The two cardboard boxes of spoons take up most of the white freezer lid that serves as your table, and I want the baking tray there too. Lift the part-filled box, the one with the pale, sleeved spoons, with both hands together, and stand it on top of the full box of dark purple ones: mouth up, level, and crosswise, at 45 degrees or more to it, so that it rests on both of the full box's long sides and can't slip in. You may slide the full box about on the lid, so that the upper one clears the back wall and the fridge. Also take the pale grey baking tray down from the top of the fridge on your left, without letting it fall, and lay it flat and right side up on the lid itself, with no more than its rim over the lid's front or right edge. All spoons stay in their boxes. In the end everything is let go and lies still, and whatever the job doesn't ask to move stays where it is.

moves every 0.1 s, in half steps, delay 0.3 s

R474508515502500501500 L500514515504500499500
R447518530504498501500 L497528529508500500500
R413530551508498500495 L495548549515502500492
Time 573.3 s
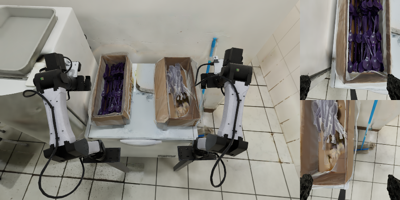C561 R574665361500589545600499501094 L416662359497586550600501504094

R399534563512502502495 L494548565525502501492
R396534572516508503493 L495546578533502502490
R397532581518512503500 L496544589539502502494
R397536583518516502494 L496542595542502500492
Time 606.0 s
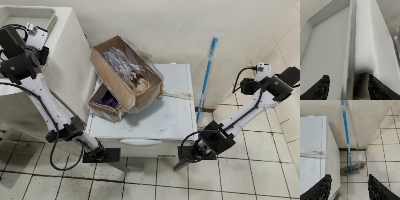C561 R615659354509572569599500487048 L382619377463545581579562501049

R520496475502500507500 L500486508501510509500
R512496483502500507500 L501488509502508507500
R507496485501500509500 L502488507503506505500
R498496493501500509500 L502488507503506505500
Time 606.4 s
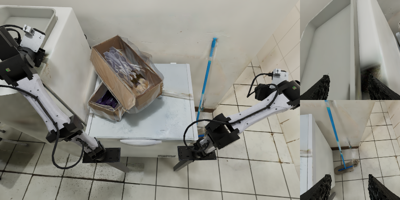C561 R628659347516572568598497480048 L380618376465545582576565497049

R490496497501498509500 L500488506503506505500
R484498499503498511500 L500490506501504503500
R484498499503498511500 L499494504
R484498499503498511500
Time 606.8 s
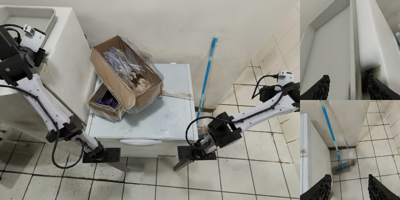C561 R631659345518572567598496478048 L380617377466544583575566495049

R484498499501498511500
R485498500501498509500
R490500499500498506500
R492502500
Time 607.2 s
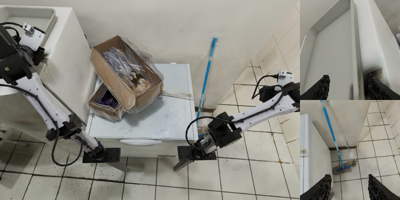C561 R631659345517571568598497479048 L380616377467544584574567495049

hold
hold
hold
hold
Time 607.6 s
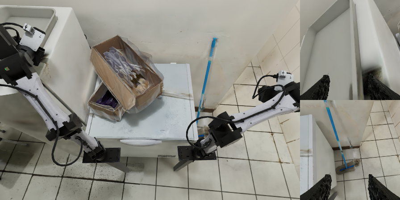C561 R629659345514572568598500479048 L380617377467544583574567494049

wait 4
L493512502496496501500
L487524507490492499500
L480540511484486497494
L473552513478482497494
L474554511478480497492
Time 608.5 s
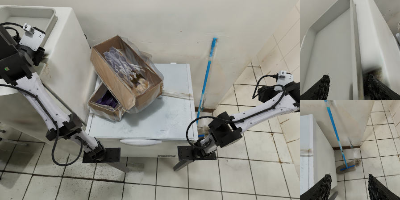C561 R629659345514572568598501480048 L380617377467544583574567494049

L479546508480480498500
L484538503482480497495
L485532502486482498500
L487530500487482496500
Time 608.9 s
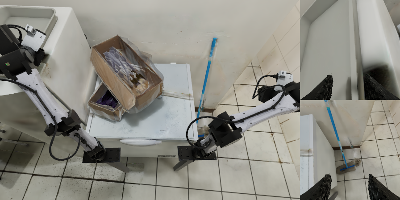C561 R629659345514572568598501480048 L375624380462552576575565493041

L490530499487484496500
L493524502490488497500
L498520499492492498500
L503512497496494499500
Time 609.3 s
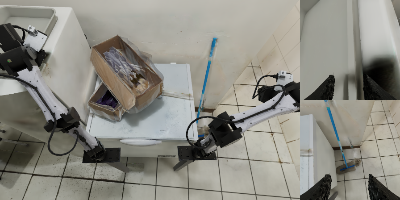C561 R629659345514572568598501480048 L373627380458557571576565493037

L503512499497494497500
L505510497497494497500
L503508497499494497500
L503508499
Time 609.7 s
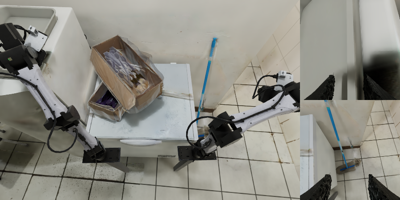C561 R629659345514572568598501480048 L372629381457559568576564493037

L503506499
hold
L498498499500498500480
L498496499500500500480
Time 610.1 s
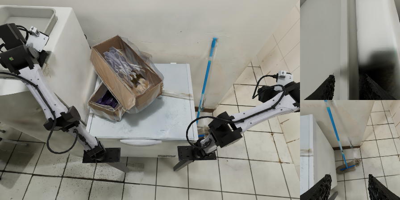C561 R629659345514572568598501480048 L373630381456560567577563494037

L500496500500500500482
L499494502499500502491
L499494502501502503489
L497492503501502504492
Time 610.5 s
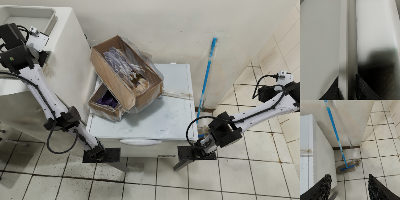C561 R629659345514572568598501480048 L373631380456561566578563494018

L494492505500504506488
L494490505500504506491
L501478503505504512492
L509464499508502515493
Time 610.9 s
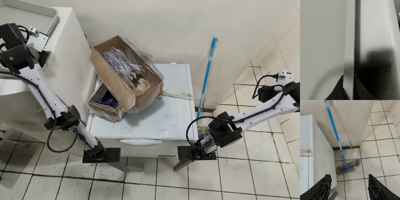C561 R629659345514572568598500480048 L373631380457562565579561495010

L515452492511502520493
L521440488513502525493
L524428482514502528493
L525416479518502531493
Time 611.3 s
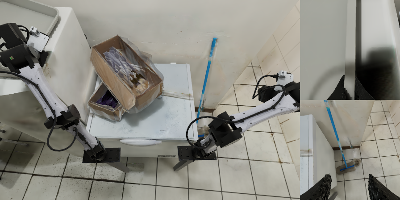C561 R629659345514572568598500480048 L373631381456562565579562494008

L520420481519502527493
L518422483520504523493
L517426484521506519493
L516428488522506517493
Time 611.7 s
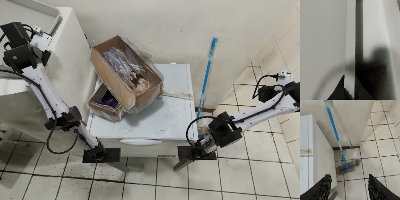C561 R629659345514572568598500480048 L375630380452561564575566494008

L516428488522506515493
L516430488522506515493
L516432490523504513493
L509438492522502511493
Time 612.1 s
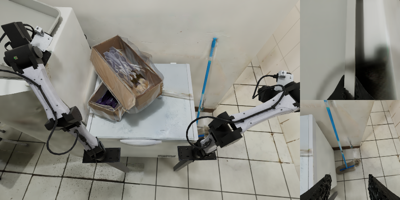C561 R629659345514572568598500480048 L375630380451560563573568493008

L497448501521498507493
L490464514517498505493
L488476517514498502493
L488488519510498501493
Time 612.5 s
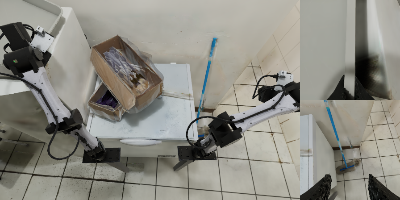C561 R629659345514572568598500479048 L379625376451556567570571492008

L491496516506498500493
L494502513
L495508509
L496512505
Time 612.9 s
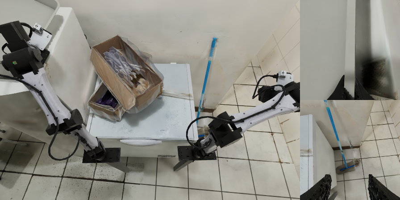C561 R629659345514572568598500479048 L378620377449550570568574496008

L499512504
L499510502
L499510502
L499510502
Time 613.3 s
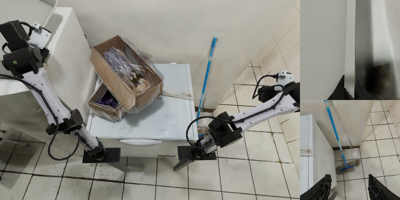C561 R629659345514572568598500479048 L378620378449549571568574498008

L499508502
L500504500
hold
hold
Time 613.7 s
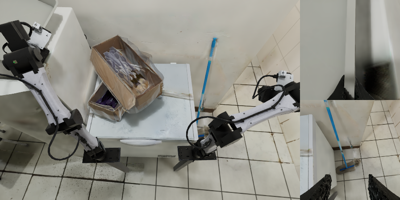C561 R629659345514572568598500479048 L378620379449549570568573498008

L543508490496510501493
L586512481493522502493
L627512468491532503493
L651490453498538508493
L652474442503540509493
L644478434503536511493
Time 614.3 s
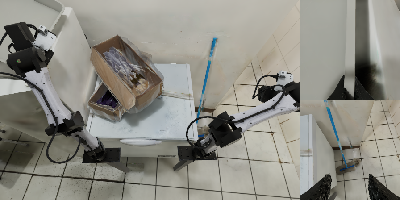C561 R629659345514572568598500479048 L383626380454555569570571490008

L632490438498532514493
L626508445491530514493
L620524449488528513493
L612534449485526514493
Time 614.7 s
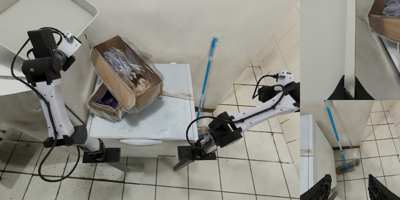C561 R629659345514572568598500479048 L411625375473554580563572472008

L606538447485524514493
L603532446489522515493
L598530449491522516493
L594530454495520517493
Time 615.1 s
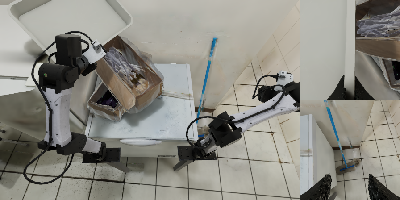C561 R629659345514572568598500479048 L434626372489555583552574457008

L591536463495520517493
L592544472494518519493
L598546480497520518493
L605550486499520516493
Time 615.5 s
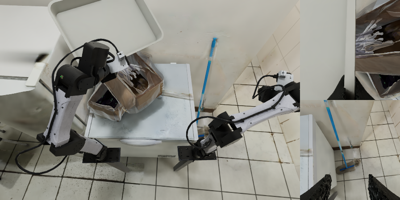C561 R629659345514572568598500479048 L461631364509559580536573442008

L610552488502522515493
L612546489505522512493
L614542491506522508493
L616542490506522506493
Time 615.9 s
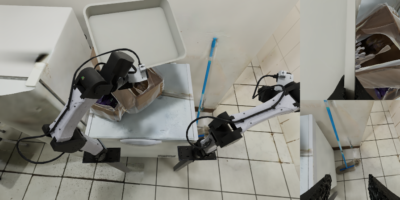C561 R629659345514572568598500479048 L479638359520563575521572434008

L617546488507524504493
L620550485505528504493
L622556479503530503493
L624558478501532503493
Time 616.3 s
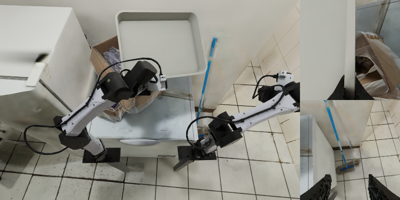C561 R629659345514572568598500479048 L502648355531565569506571430008

L623566473500530500493
L622570471498532499493
L617578467497530497493
L614580464495530494493
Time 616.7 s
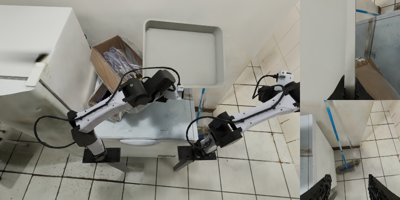C561 R629659345514572568598500479048 L522658351542567561494570428008

L606588462492528491493
L602592461489528488493
L592598461487526488493
L586604460486524485493
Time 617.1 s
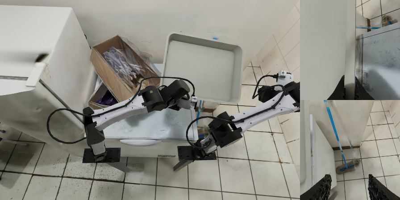C561 R629659345514572568598500479048 L538670347551569552485566427008

L569612459484520485493
L560616456483518482493
L538618457481514480493
L525616460482510478493
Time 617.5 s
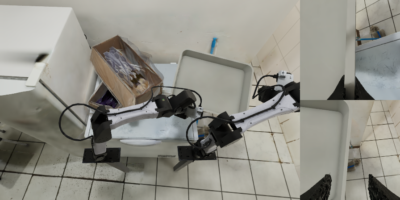C561 R629659345514572568598500479048 L552692340559572537476559423008

L501610463482504478493
L488604465484500476493
L466590468486496479493
L450578472488492479493
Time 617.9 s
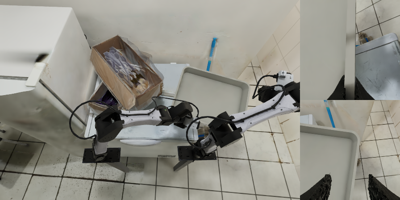C561 R629659345514572568598500479048 L554716334563573526473551418008

L430560476489488482493
L416544480493486483493
L405520483494484486493
L401496488498482485493
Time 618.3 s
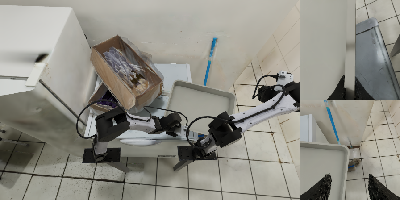C561 R629659345514572568598500479048 L543737328564574521477544413008

L402478499502478482493
L396482503504478487493
L395496507504476493493
L395506509505476497493
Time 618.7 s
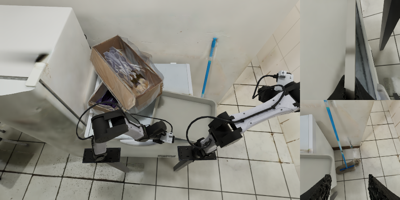C561 R629659345514572568598500479048 L525749321560578519481536409008

L415510511504480499493
L427518511504482501493
L448524511505486504493
L458530508505490504493
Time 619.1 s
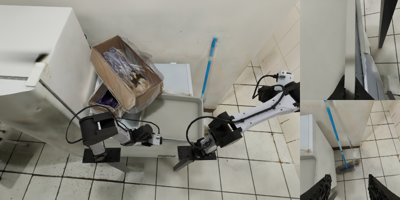C561 R629659345514572568598500479048 L506751319561576523492535407008

L470526509505492506493
L474520509504494508493
L470524503500496513493
L466526500500496515493
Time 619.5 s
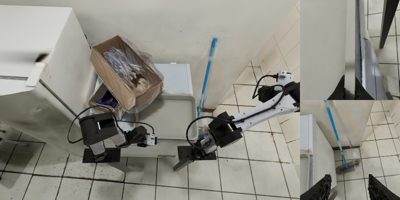C561 R629659345514572568598500479048 L501752319562574527498536407008

L466526500500496515493
L466526500500496515493
L468526501500496515493
L469526499500496515493
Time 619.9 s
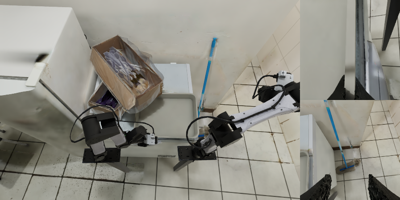C561 R629659345514572568598500479048 L501752320563572528499537407008

L471524497498498514493
L473524494496500513493
L476522490496500513493
L478522489495500511493
